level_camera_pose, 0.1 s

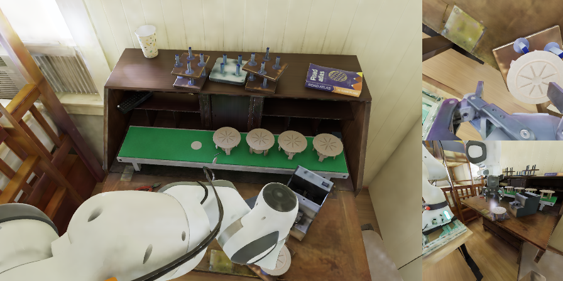R 107 839 255, -2 100 -2, 90 3 43, 87. Camera 947, -3 77 63, 100 4 0
R527710314498600498590503543087

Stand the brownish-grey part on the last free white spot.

R527710323509599486584500554087
